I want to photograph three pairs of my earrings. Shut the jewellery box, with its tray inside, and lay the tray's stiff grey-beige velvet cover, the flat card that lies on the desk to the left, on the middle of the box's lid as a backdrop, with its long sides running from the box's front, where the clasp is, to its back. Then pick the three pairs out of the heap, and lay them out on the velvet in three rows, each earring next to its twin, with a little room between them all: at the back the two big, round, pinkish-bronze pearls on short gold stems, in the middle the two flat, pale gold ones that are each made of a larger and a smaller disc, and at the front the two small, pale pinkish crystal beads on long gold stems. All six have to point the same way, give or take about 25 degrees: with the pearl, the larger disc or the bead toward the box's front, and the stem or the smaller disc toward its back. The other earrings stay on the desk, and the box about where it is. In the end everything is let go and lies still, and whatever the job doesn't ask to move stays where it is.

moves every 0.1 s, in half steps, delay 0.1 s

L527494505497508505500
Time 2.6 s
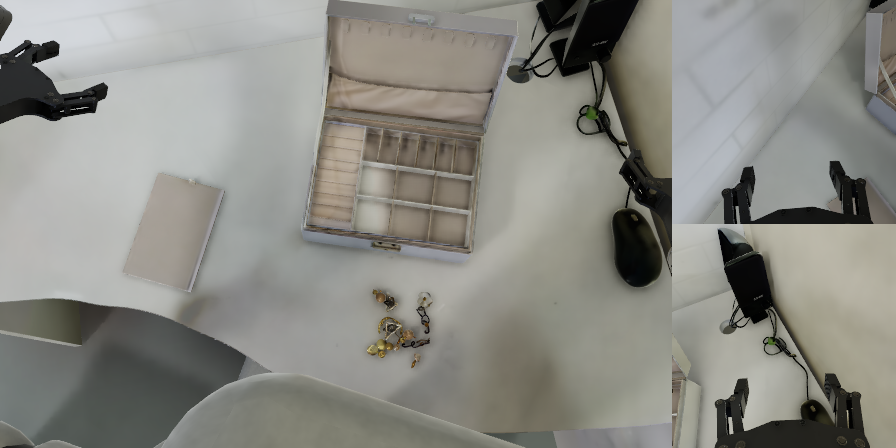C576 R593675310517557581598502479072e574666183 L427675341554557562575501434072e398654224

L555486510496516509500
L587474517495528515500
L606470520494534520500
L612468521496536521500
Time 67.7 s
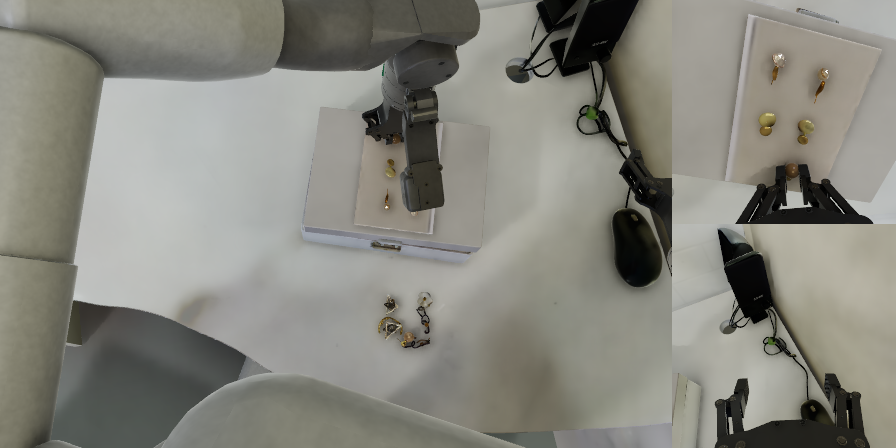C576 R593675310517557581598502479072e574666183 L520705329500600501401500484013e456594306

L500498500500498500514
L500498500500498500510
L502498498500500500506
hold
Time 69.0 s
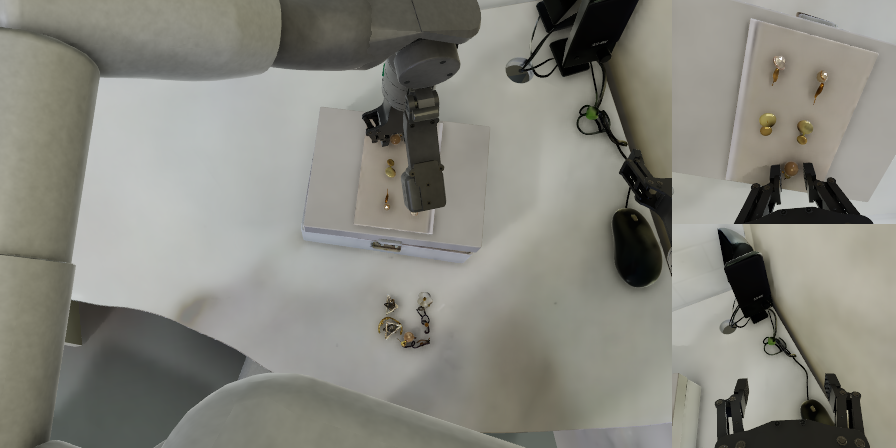C576 R593675310517557581598502479072e574666183 L520703329500600500401500483022e455593306

L506474425500478498500
L508484396500474500500
L509490390500472500500
L508494386498472500506e495518503
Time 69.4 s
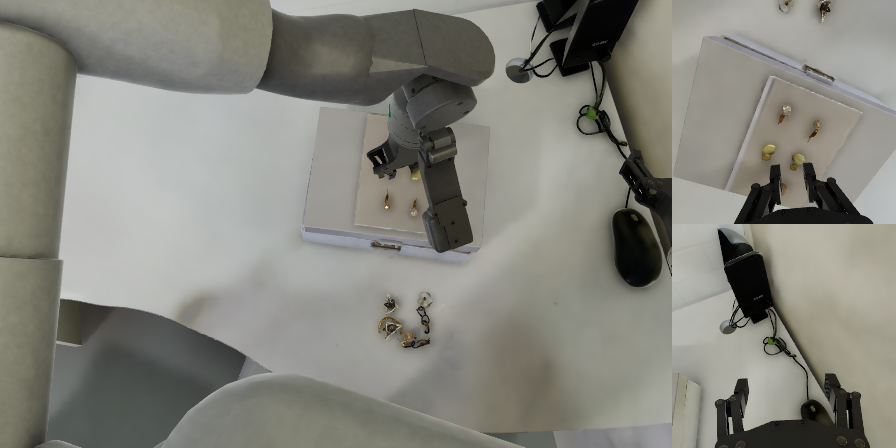C576 R593675310517557581598502479072e574666183 L521698314500600501406500465022e453590306

L510494386500472498506e499530504
L510510384498472498505
L509522390498472498500
L509544402498474498500
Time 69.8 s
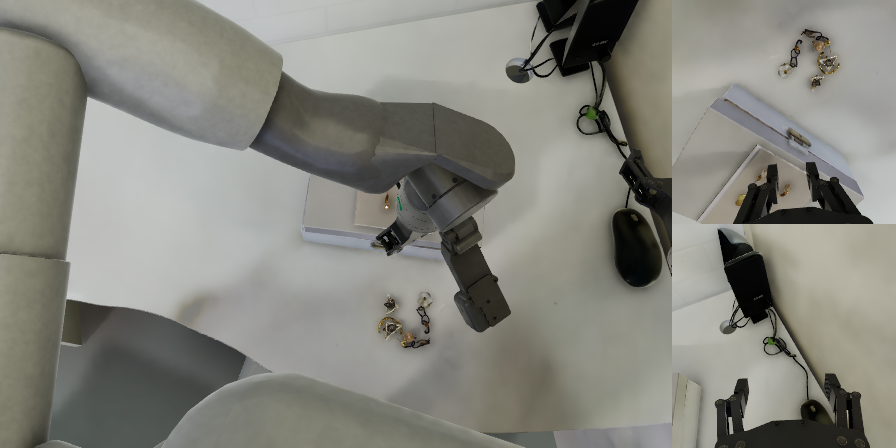C576 R593675310517557581598502479072e574666183 L522699292500600502417501444028e454596306

L507560413496476501500
L503570422496476501500
L504574428496478499500
L503578430496478501500
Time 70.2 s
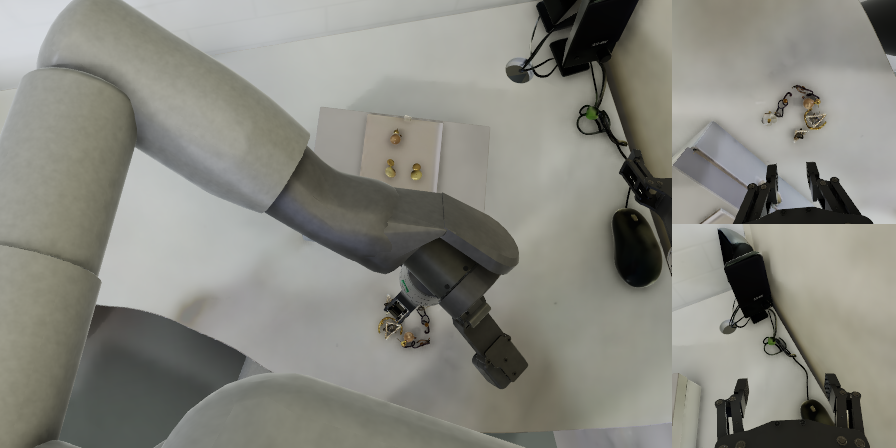C576 R593675310517557581598502479072e574666183 L524710276500600502429502430029e459612305

L504578430496476501500
L502546467500488500500
L496516493
L501502504
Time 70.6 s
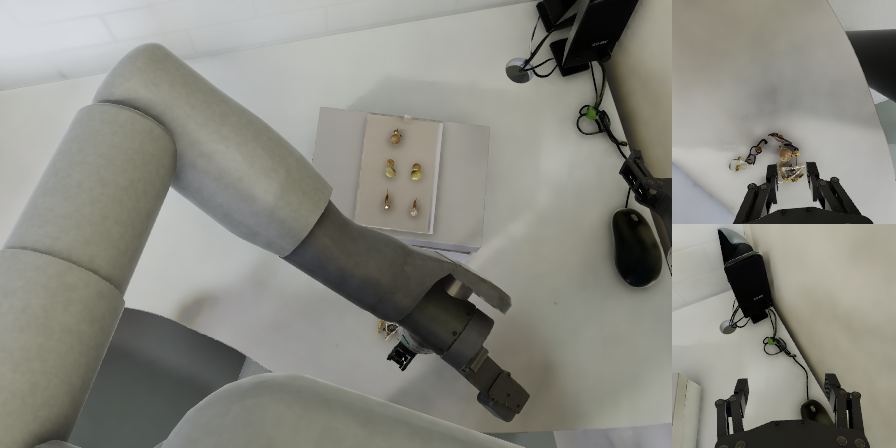C576 R593675310517557581598502479072e574666183 L524722266500600500438500422029e464622301

L501502504
L501502504
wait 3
L500518500500502500500
L500536500
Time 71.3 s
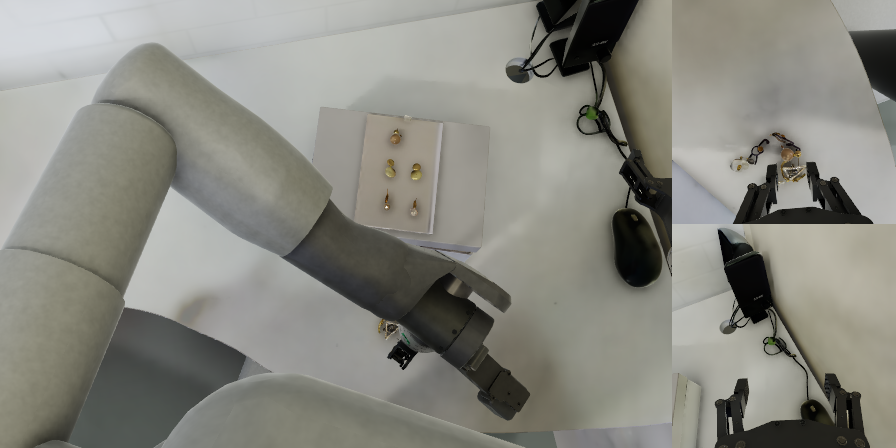C576 R593675310517557581598502479072e574666183 L525722266501600500438501422029e464622301

L497534496
L497522496e520494496
L500514498e522484498
L501508504
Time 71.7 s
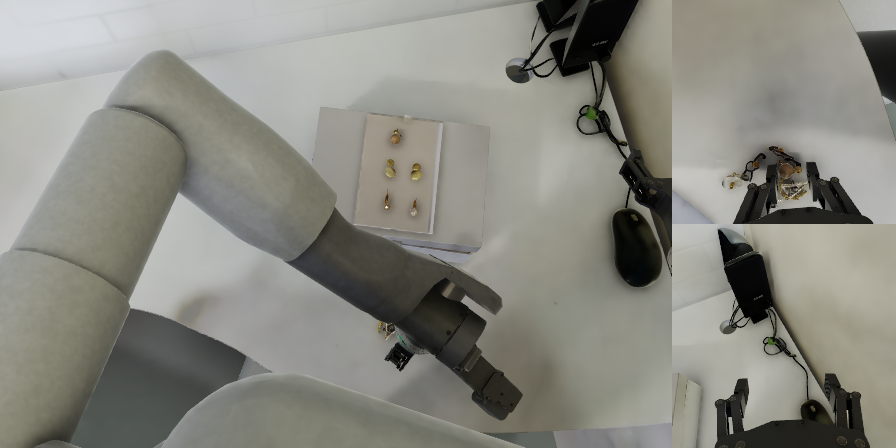C576 R593675310517557581598502479072e574666183 L524728266501600499437500422029e466623300

L502504502502502502495
L502502498500502502495
L502500498500500500494
L500498500500500500494
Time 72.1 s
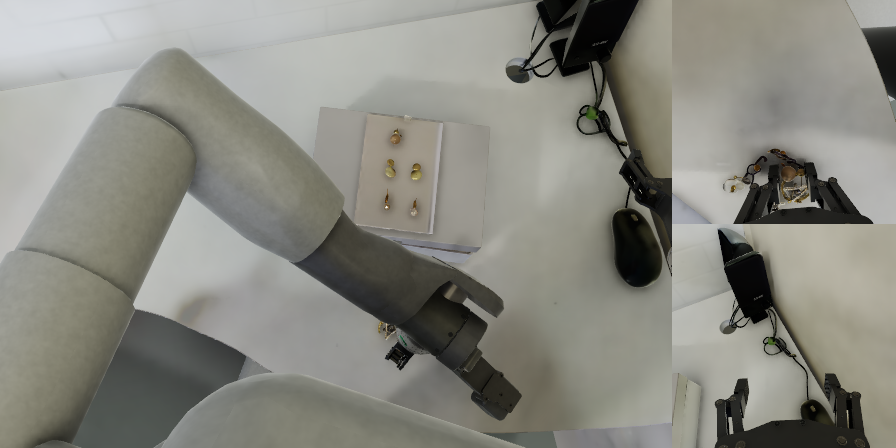C576 R593675310517557581598502479072e574666183 L525729266500600500437500423024e468622300

L500498498500500500494e506490501
L500498498500500500494e506490501
L502498500500502500495
L500500498500500500495
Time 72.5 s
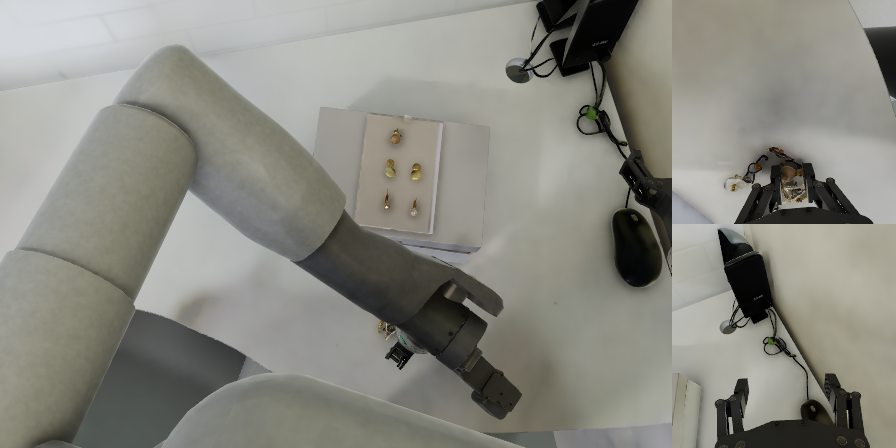C576 R593675310517557581598502479072e574666183 L524729266500600500437500422021e468621300

L502482500500500500507
L500466498
L503456504
L500456502
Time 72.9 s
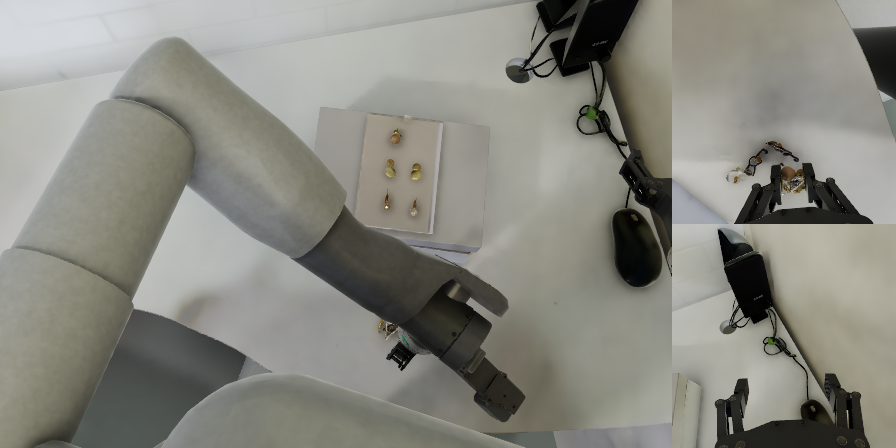C576 R593675310517557581598502479072e574666183 L525725266500600500436500423021e468619301

L500474502e505468505
L500492502e509476502
L499498504
hold
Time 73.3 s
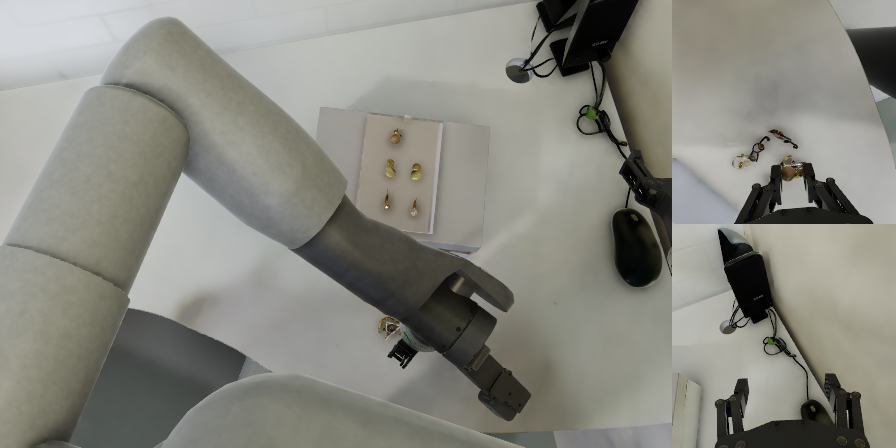C576 R593675310517557581598502479072e574666183 L525720266500600500437500423021e468614302

hold
hold
hold
hold
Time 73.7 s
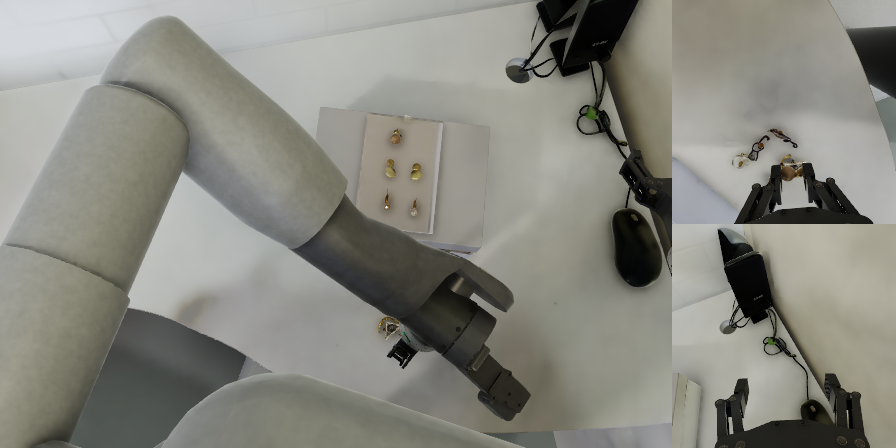C576 R593675310517557581598502479072e574666183 L524720266500600500437500423021e468613302

hold
L502486510500516500500
L502472522500534500500
L503456546504552499500
L501446555504562499500
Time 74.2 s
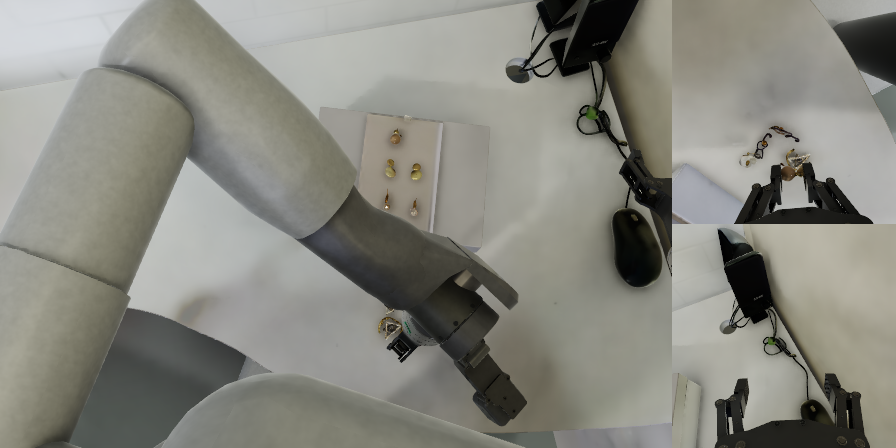C576 R593675310517557581598502479072e574666183 L525717268500600498424499435021e471604302

L500442561504564501500
L499442559504564501500e475436499
L501448559504566501500e461464508
L504454552500562500500
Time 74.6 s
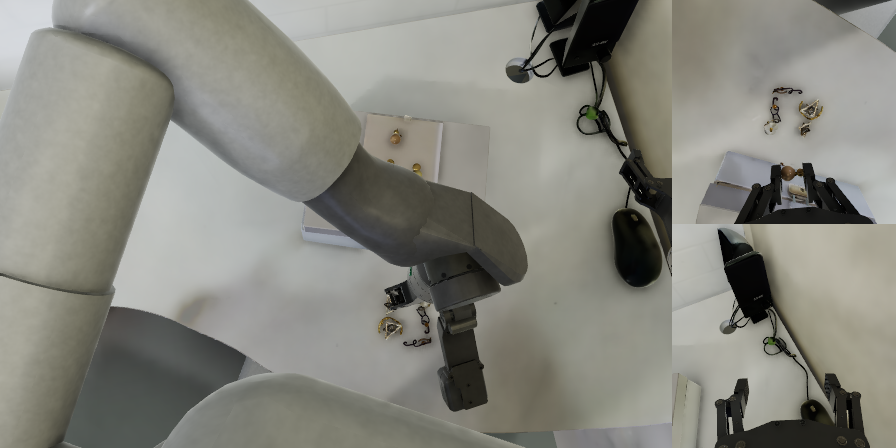C576 R593675310517557581598502479072e574666183 L525706279499600500402499480021e471585300

L506462560502562498500
L503470569502562500500e461492510
L501480569502562502500e458516516
L508490564498560498500
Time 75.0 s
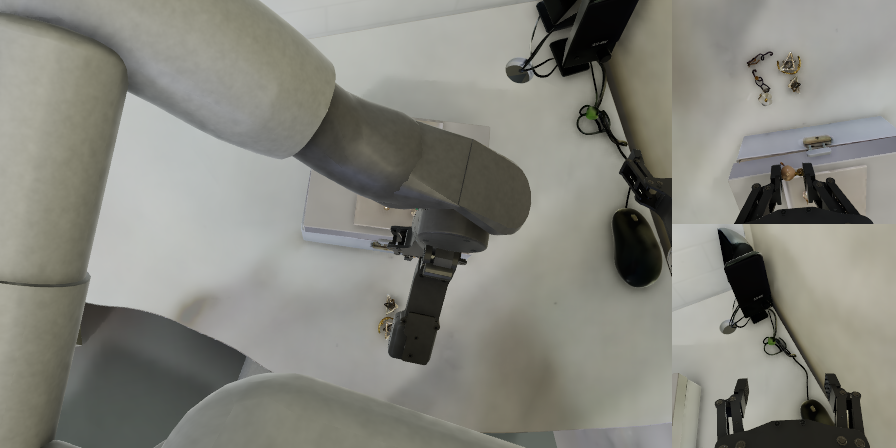C576 R593675310517557581598502479072e574666183 L526699290499600501404499529021e465581301

L505498566500562498500
L502502573502562500500e478530513
L502502573500560502500e478542514
L507506568498560500500
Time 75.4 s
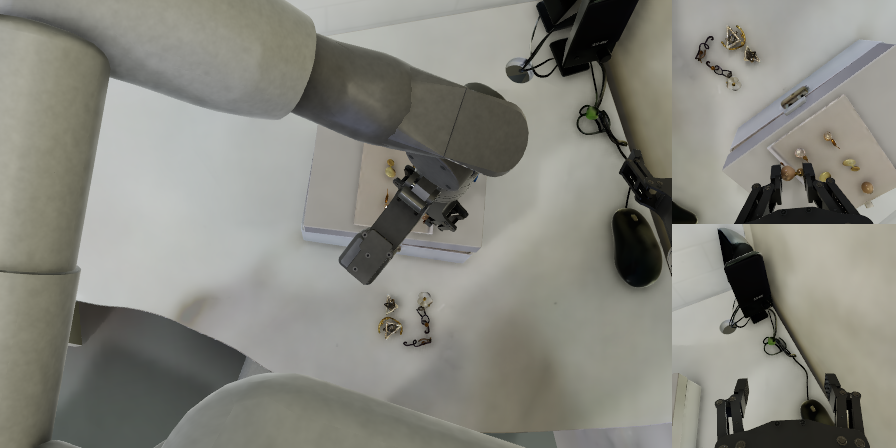C576 R593675310517557581598502479072e574666183 L527698304499600501430499571021e461585303

L507506568498562498500
L503506569498560500500
L503506567498558500500
L505506566498562498500
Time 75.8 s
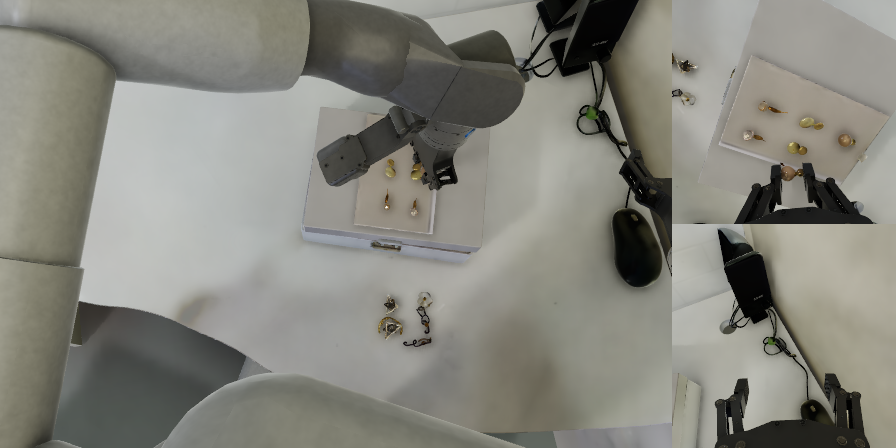C576 R593675310517557581598502479072e574666183 L528699318500600501470499595021e459592305

L500520561498558500500e543484490
L494534560499556504500e554486485
L487528545501538506500e537500491
L488520523503512505500
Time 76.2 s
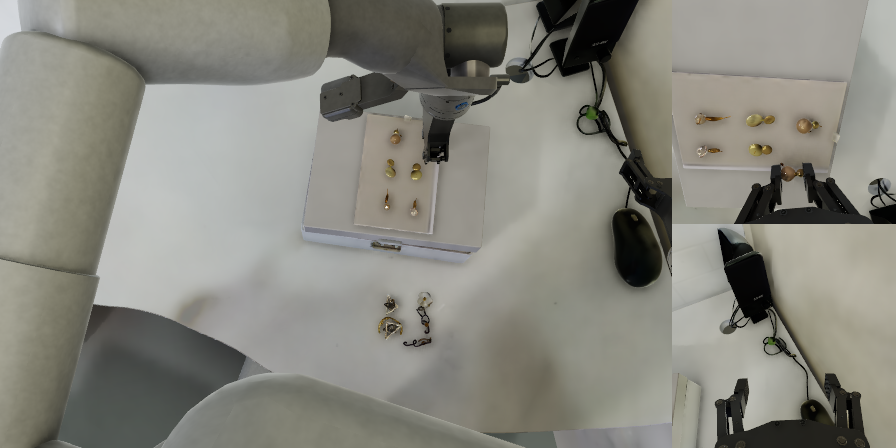C576 R593675310517557581598502479072e574666183 L529702327501600500503500600021e464594304

L499514504
L500510498
L500506502
L500504502
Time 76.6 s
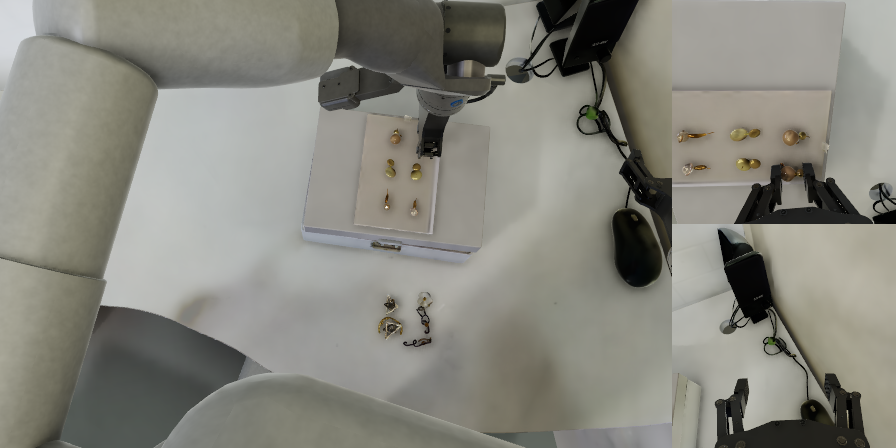C576 R593675310517557581598502479072e574666183 L529705329500600501506499600021e466595304

L500500500498500500514
L500498500498500500508
L499500504e491508504
L499500504e491508504
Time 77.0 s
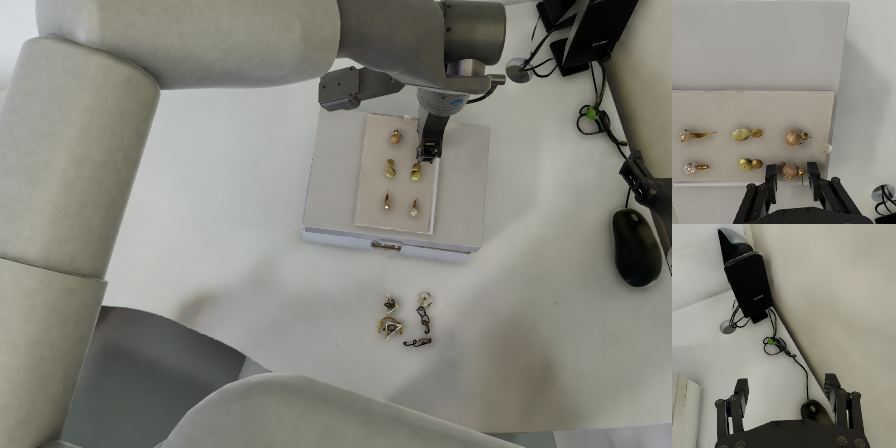C576 R593675310517557581598502479072e574666183 L529704329499600500506500600030e466595304

hold
hold
hold
hold
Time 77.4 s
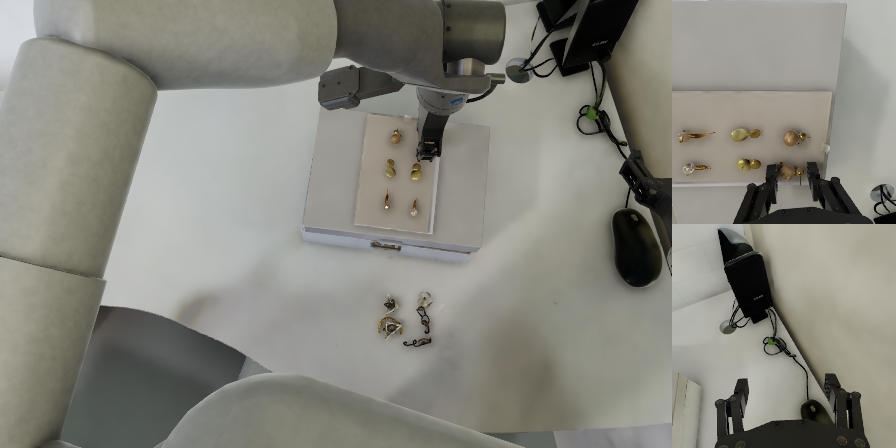C576 R593675310517557581598502479072e574666183 L529705329499600500506500600030e465596304

hold
hold
hold
L500486500
L500472500
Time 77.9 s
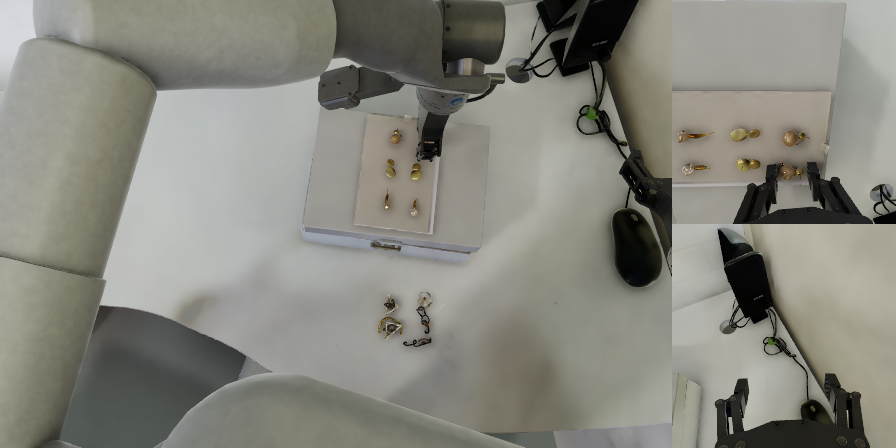C576 R593675310517557581598502479072e574666183 L528704329499600500506500600030e465595304

L494452501
L486440501
L453444499502500498516
L426452496502500498516
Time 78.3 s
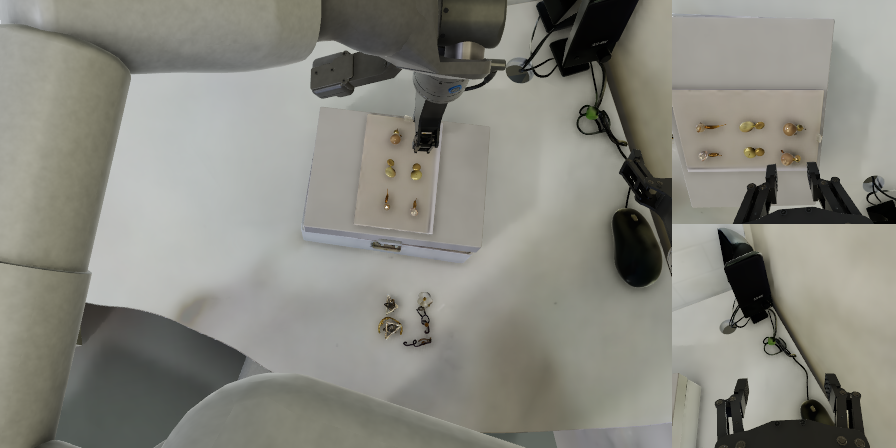C576 R593675310517557581598502479072e574666183 L525696329499600500506500600032e460589304

L411456493500500500524
L411456495500500500516
L410458497500500500522
L409458495500500500516
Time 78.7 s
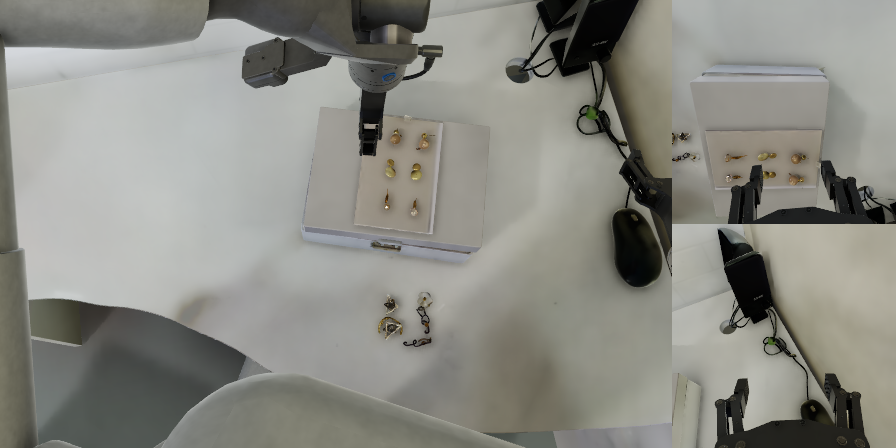C576 R593675310517557581598502479072e574666183 L508687328500600500506500600060e443581304

L448474496500500500509
L485490499
hold
hold
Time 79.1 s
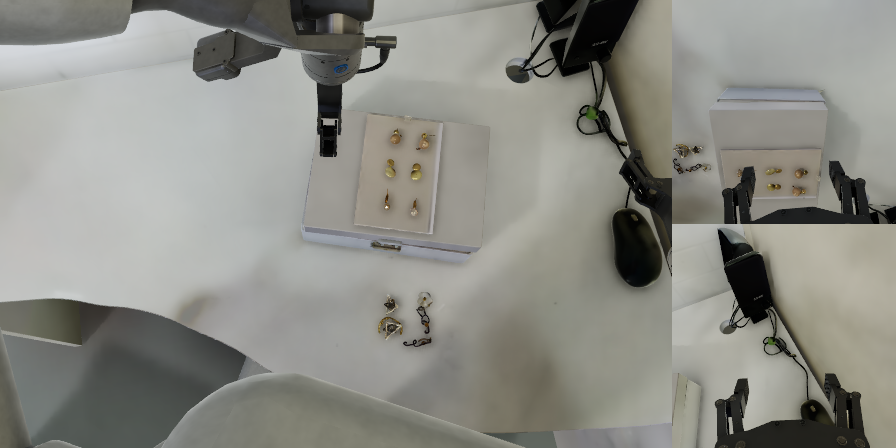C576 R593675310517557581598502479072e574666183 L499683327500600500506500600072e434576302

hold
hold
hold
hold
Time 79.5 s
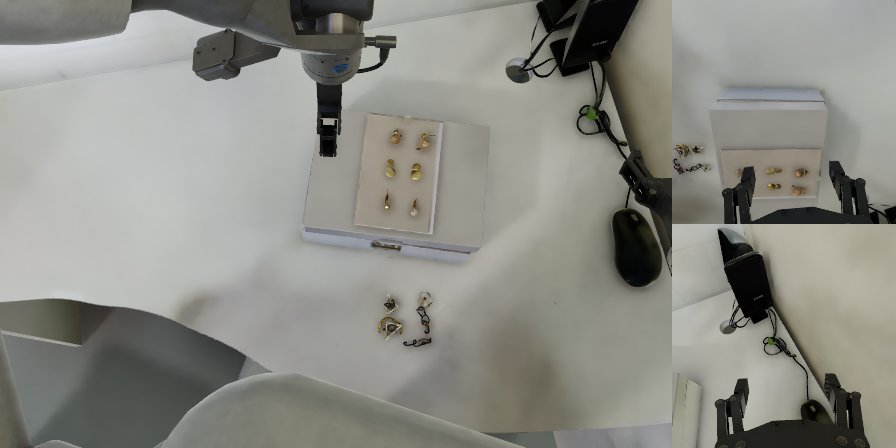C576 R593675310517557581598502479072e574666183 L499683327500600500506500600072e434576302

hold
hold
hold
hold
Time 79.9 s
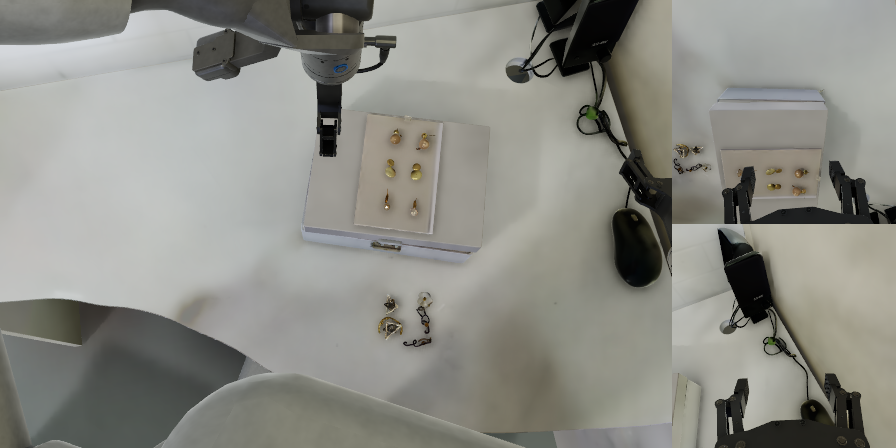C576 R593675310517557581598502479072e574666183 L499683327500600500506500600072e434576301

hold
hold
hold
hold
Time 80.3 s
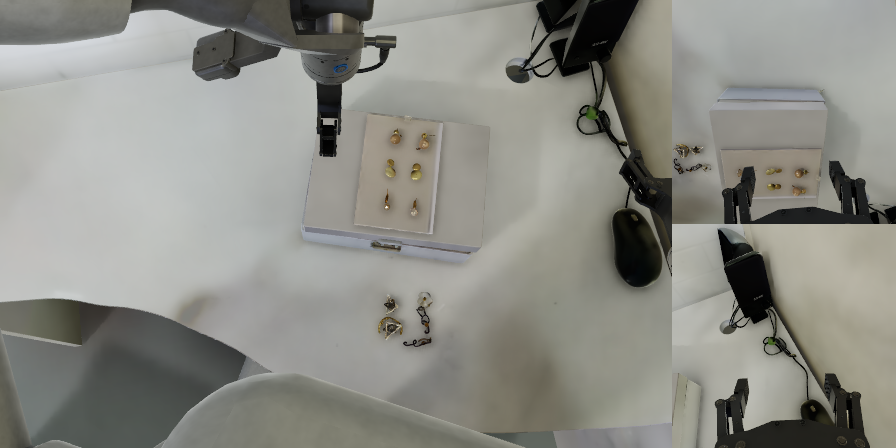C576 R593675310517557581598502479072e574666183 L499683327500600500506500600072e434576301

done
